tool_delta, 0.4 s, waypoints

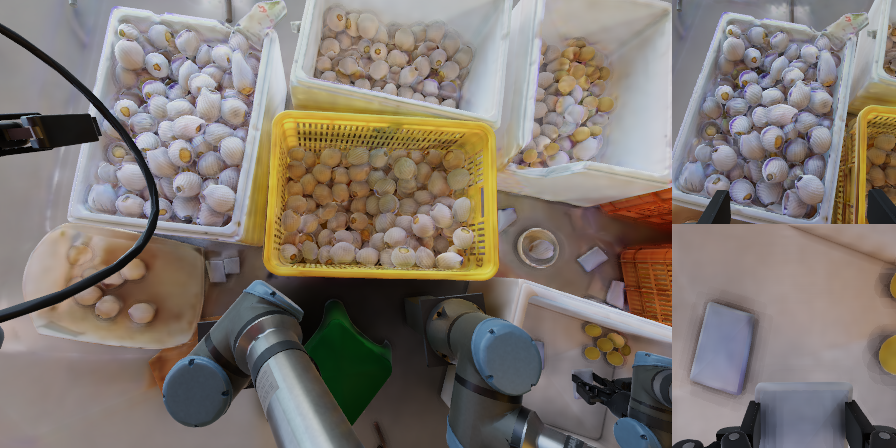R 794 945 -351, -1 98 22, 100 0 8, 56. L -307 350 149, -4 88 47, 100 -1 10, 88. Camera 1071, 4 99 12, 100 -4 0

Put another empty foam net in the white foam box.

R476496581494500527460
